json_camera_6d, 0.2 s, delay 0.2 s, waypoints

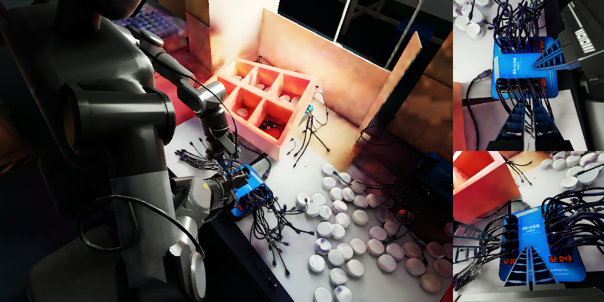R 28 137 945, 46 2 89, 49 83 -27, 4. L 6 67 972, 28 87 42, -84 43 -33, 11. Camera 890, 0 -61 -79
{"right": {"position": [0.028, 0.137, 0.945], "rotation": [0.739, -0.558, -0.377, 0.488, 0.830, -0.271], "gripper": 0.004}, "left": {"position": [0.006, 0.067, 0.972], "rotation": [0.466, 0.257, -0.847, -0.840, 0.428, -0.332], "gripper": 0.011}}

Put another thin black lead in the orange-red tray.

{"right": {"position": [0.025, 0.144, 0.947], "rotation": [0.744, -0.559, -0.366, 0.485, 0.828, -0.281], "gripper": 0.004}, "left": {"position": [0.006, 0.067, 0.972], "rotation": [0.465, 0.257, -0.847, -0.841, 0.427, -0.332], "gripper": 0.000}}
